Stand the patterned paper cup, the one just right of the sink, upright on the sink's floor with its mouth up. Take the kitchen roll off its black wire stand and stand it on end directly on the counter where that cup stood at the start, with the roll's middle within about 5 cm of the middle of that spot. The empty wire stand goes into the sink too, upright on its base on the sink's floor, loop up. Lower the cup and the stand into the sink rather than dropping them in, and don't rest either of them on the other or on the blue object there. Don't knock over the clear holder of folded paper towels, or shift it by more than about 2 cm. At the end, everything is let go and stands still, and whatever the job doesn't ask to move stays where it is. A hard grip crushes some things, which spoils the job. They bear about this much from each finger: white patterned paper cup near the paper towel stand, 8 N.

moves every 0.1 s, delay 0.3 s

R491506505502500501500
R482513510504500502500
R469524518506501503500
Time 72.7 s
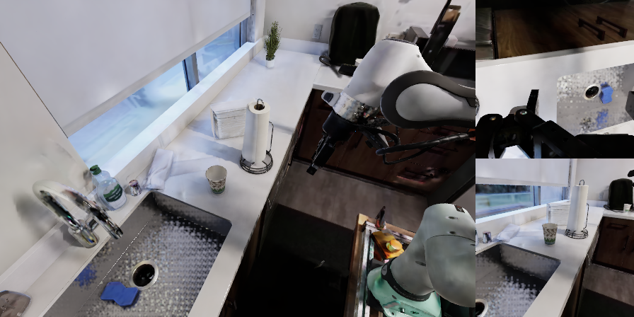C545 R552619361466593485458471414088e670563297

R462529523507501503500
R458531525508501504500
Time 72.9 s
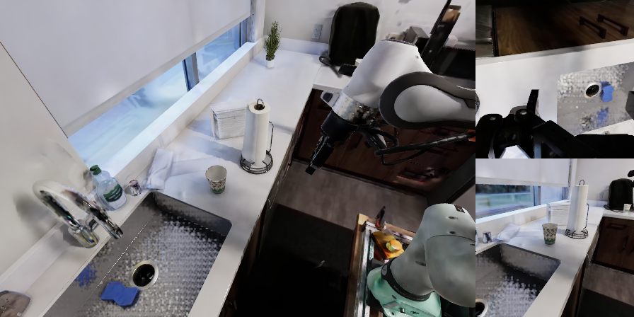C545 R550620362465593487459472413088e669563298

R457531525508501504500
R457530525508501504500
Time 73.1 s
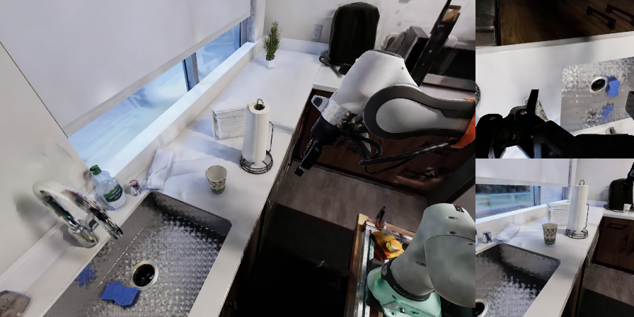C545 R543625366463593491459475412088e664561300

R457530525508501504500
R456530525509501505500
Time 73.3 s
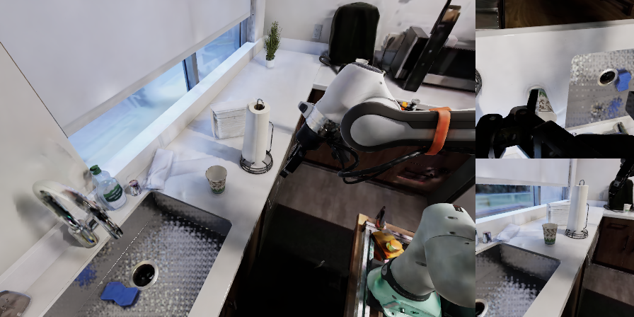C545 R534632371461592497459480411088e657558304

R457530525509501505500
R458530525508501504500
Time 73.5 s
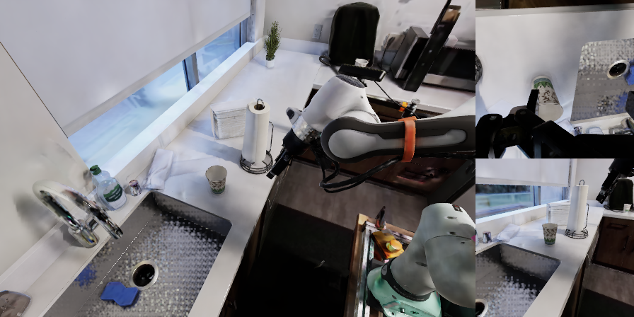C545 R525639376458591503459484410088e649555308

R457529525508501504500
R458528525508501504500
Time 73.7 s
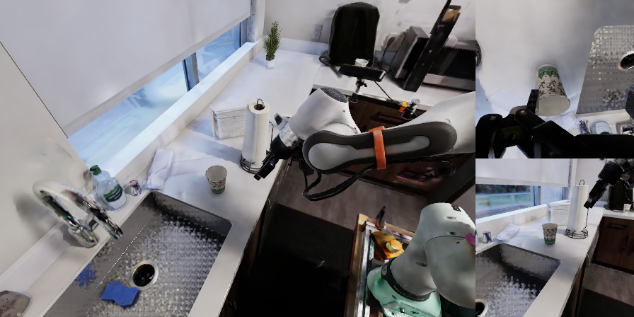C545 R516645381455589510458488410088e639554312

R459529524508501504500
R468522520506501504500
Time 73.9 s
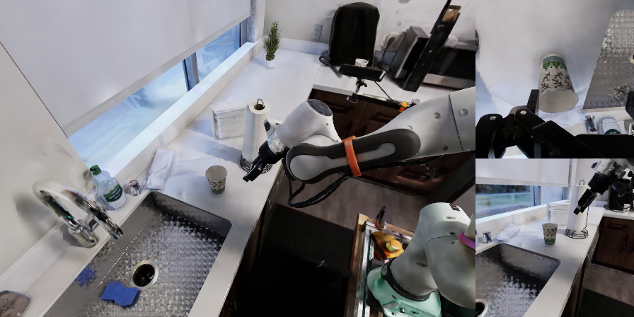C545 R507652386452587515458493409088e628554316

R475516515504501503500
R489505506
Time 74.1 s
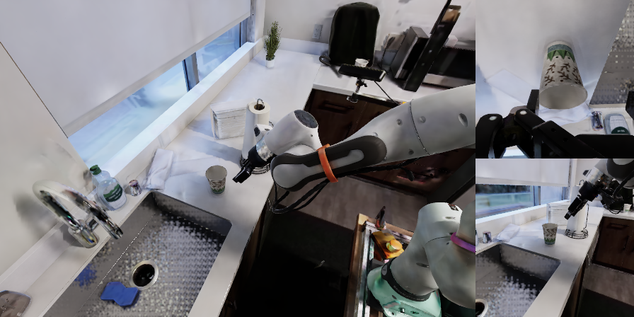C545 R498658391450584521458497409088e616556320

R496500503
R501498500
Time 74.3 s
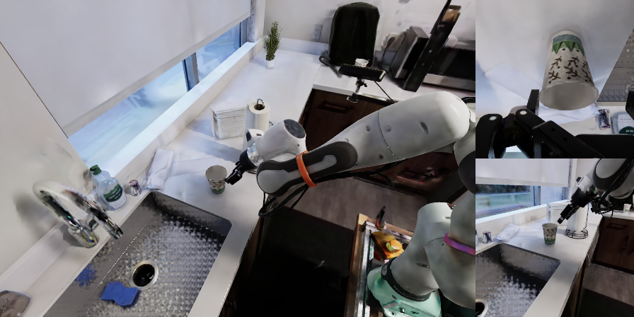C545 R491663394448582525457500410088e607559322

hold
hold
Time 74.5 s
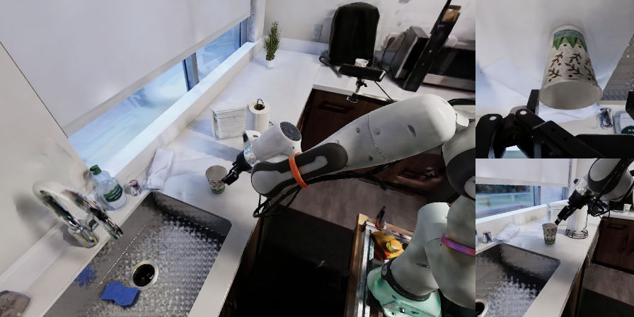C545 R489664396447581525457500410088e605560323

hold
hold
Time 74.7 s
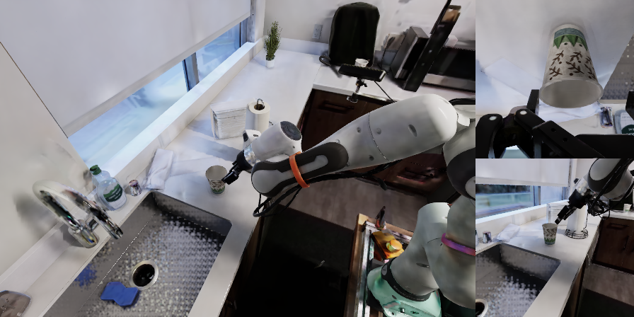C545 R489664396447581525457500410088e605560323

R494511504
R488522508
R482529513
R481527512
R484520509
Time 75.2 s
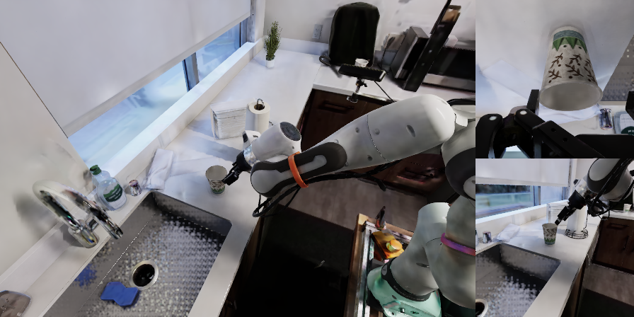C545 R489666396448582525457500410088e603561323

R487517507
R488515507501500501493
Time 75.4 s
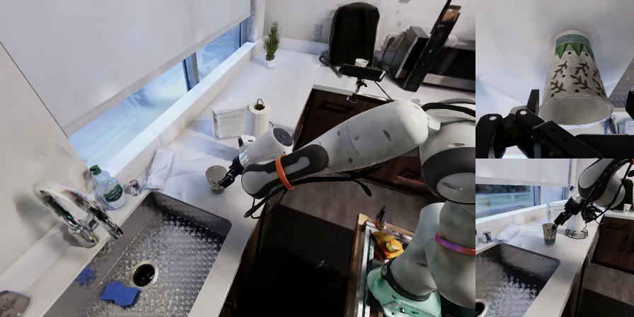C545 R485673398448582525457500410088e597564326

R488516507501500501493
R492510505500500500495
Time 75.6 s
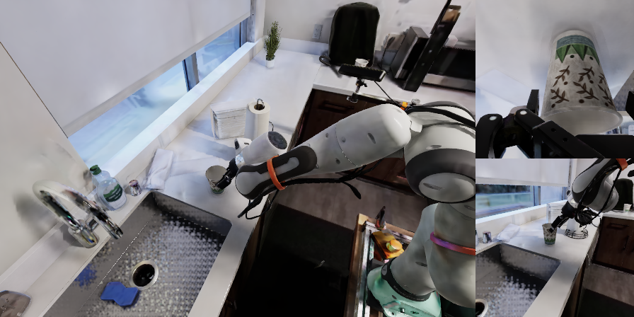C545 R482677400448582525457500410087e593567328

R497503502
R499497500
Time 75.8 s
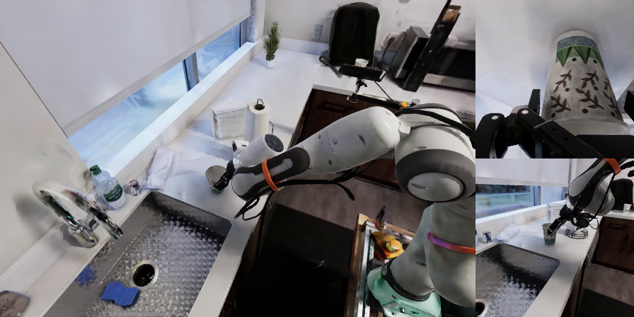C545 R480680401447581525457500410083e590569330

hold
hold
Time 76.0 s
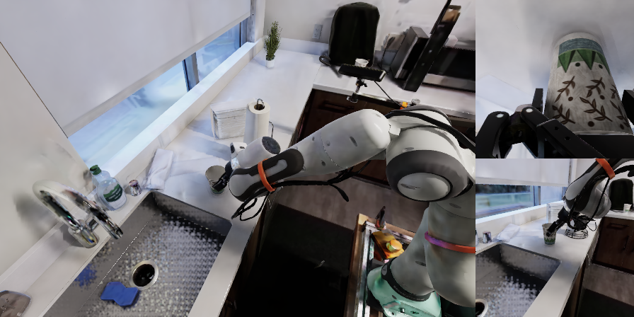C545 R478682402447581525457500410080e588571332

hold
R500495500
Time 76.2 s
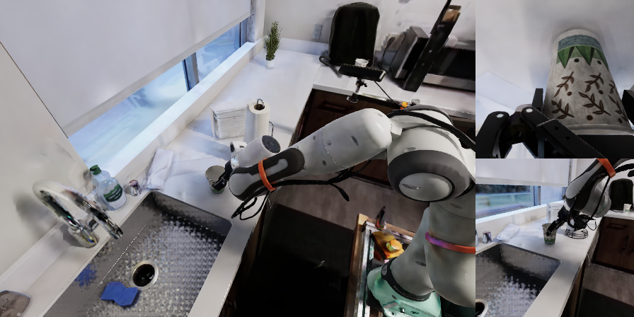C545 R478681401447581525457500410080e588571331

R500489500
R500480499
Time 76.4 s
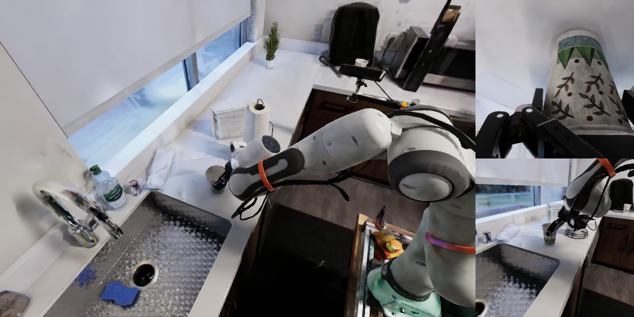C545 R478682401447581525457500410080e588571331

R501476499
R501474500
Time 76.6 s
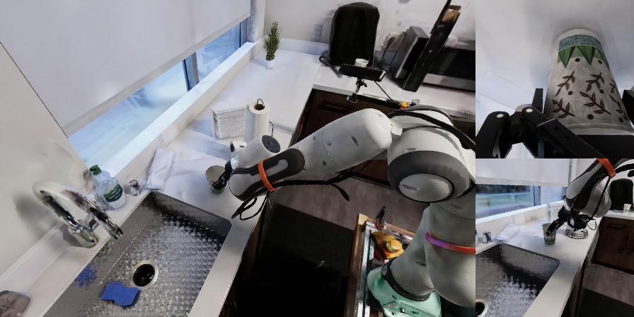C545 R478680402447581525457500410080e589570331

R501474500
R501485500
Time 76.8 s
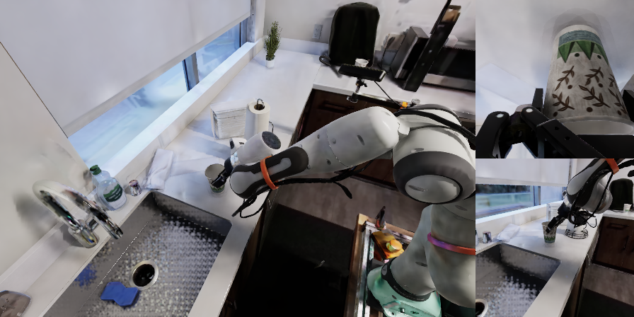C545 R478676402447581525457500410080e590569329

R501496499
R501503500
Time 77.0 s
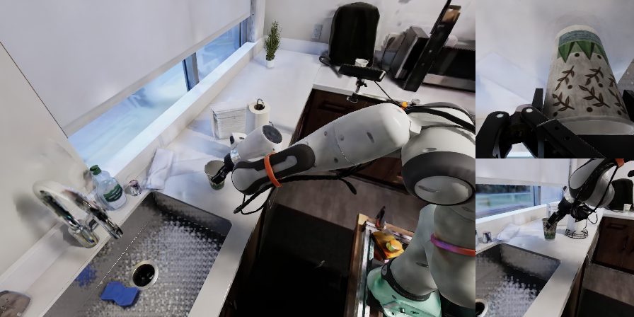C545 R478670402447581525457500410080e593567327

hold
hold
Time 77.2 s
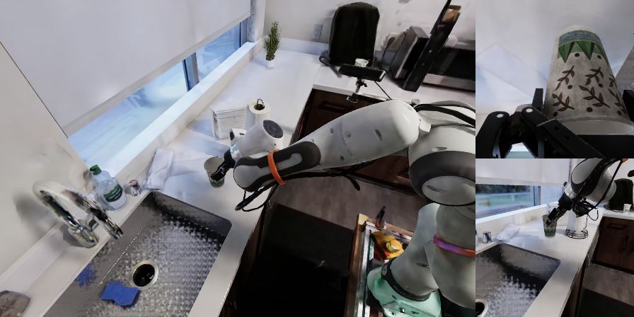C545 R478667402447581525457500410080e594566326

hold
R490500494
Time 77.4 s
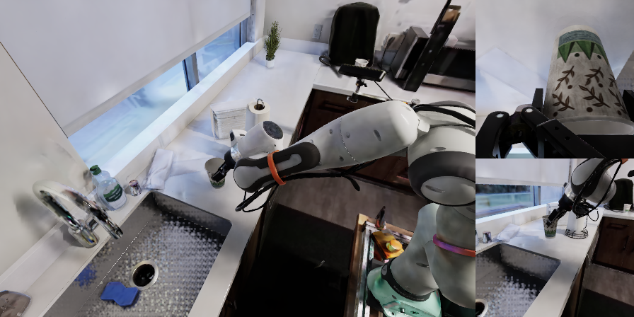C545 R479668402448581525457500410080e594566326

R480500488
R466502481
R459502479
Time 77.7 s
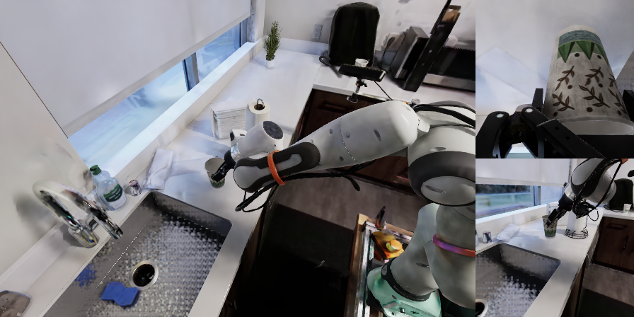C545 R478668401447581525457500410080e594566326

R452502474
R450501473
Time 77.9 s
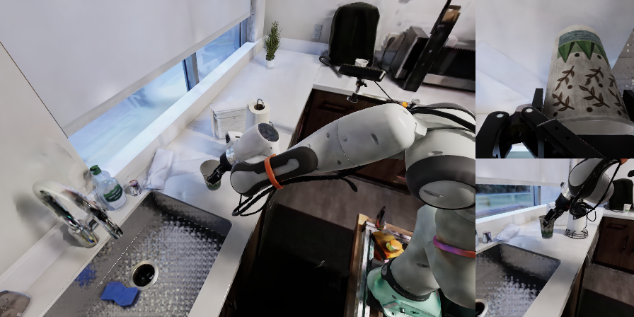C545 R473668397447581525457500410080e591567325

R449502473
R449501474
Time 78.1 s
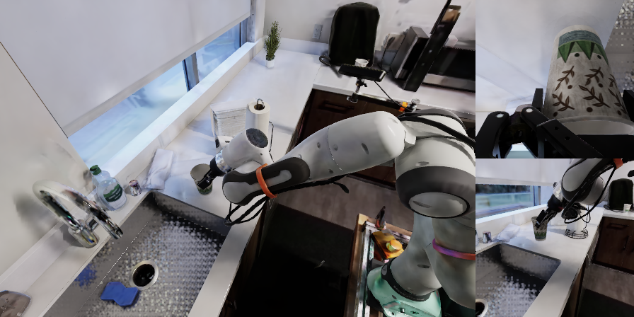C545 R463668391447581525457500410080e586570322

R448501473
R449501474
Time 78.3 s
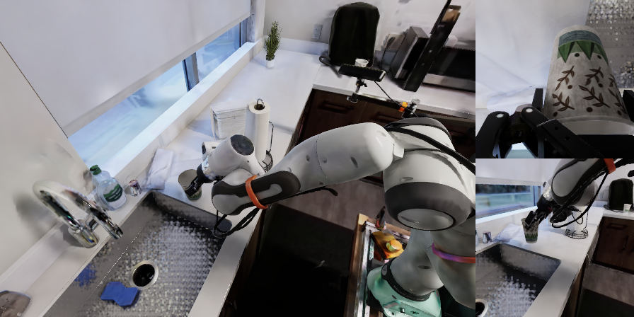C545 R453669384447581525457500409080e580574319

R451512475
R453521477
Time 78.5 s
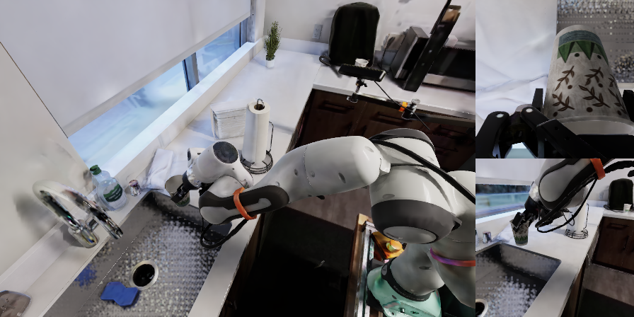C545 R442669377447581525458500409080e575579316

R465539485
R477549491
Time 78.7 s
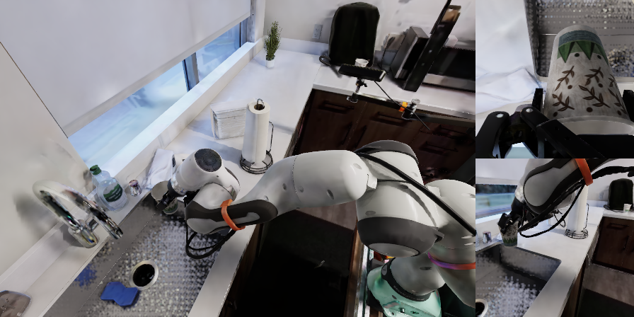C545 R432670371447581525458500409080e569586314

R491557498
R495557500
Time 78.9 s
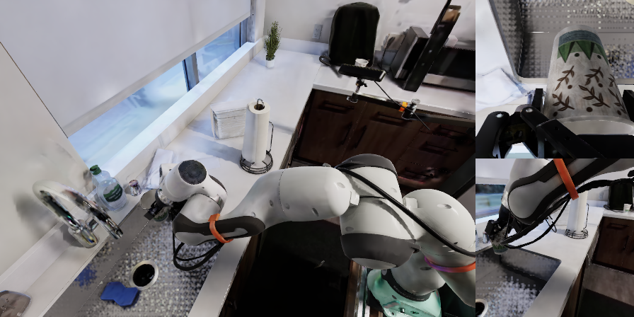C545 R423676365447581525457500410080e563594312

R498555501
R498552501
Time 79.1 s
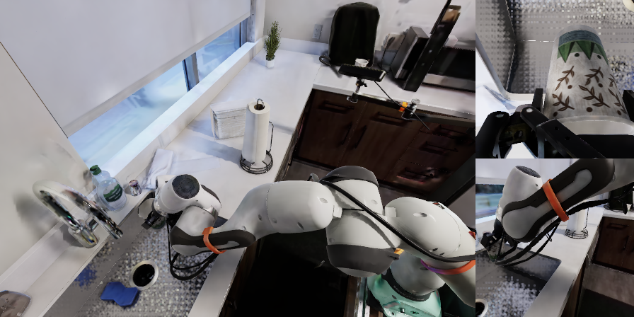C545 R420688363448582525457501410080e559603312

R498541500
R498532501
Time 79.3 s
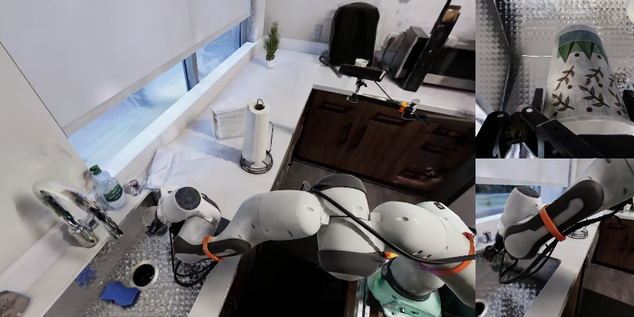C545 R419703364448582525457501410080e555612313

R498521501
R498517501
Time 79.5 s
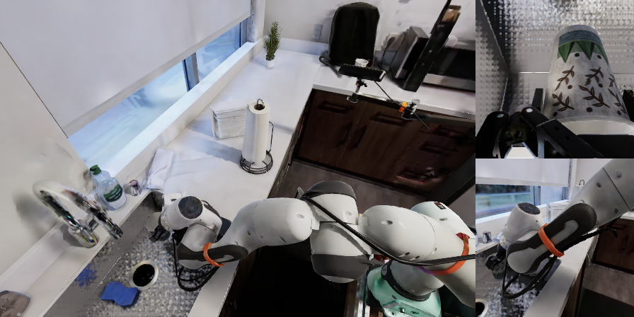C545 R419711363448581525457501410080e554617314

R499515501
R499515501
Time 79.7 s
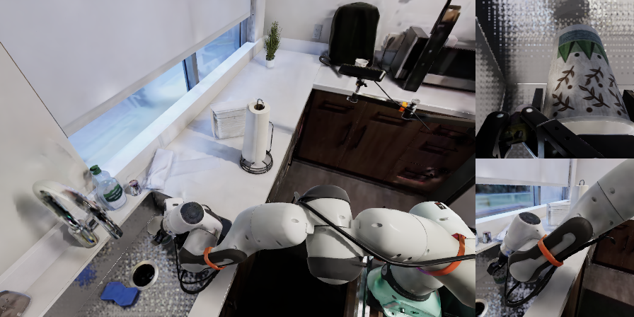C545 R419717363448581525457501410080e553621315

R499509501
R499503500
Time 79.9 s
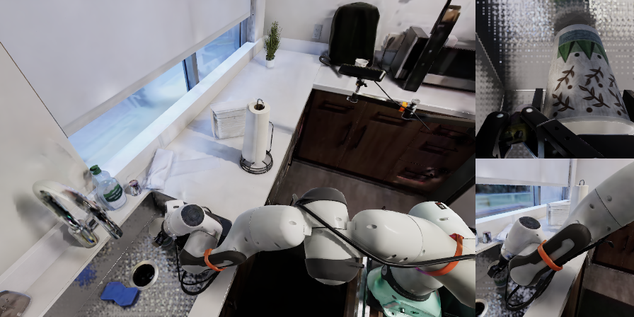C545 R419721363448581525457501410080e552624315

hold
hold
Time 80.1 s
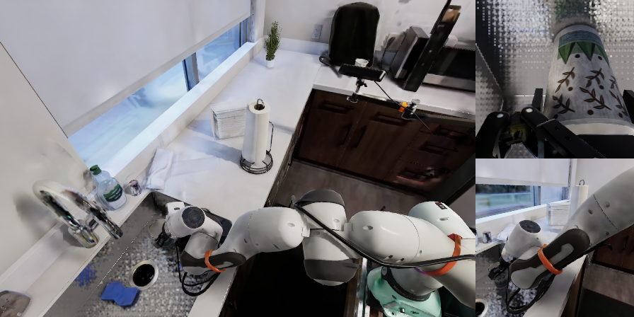C545 R419724364448581525457501410080e552626315

hold
hold
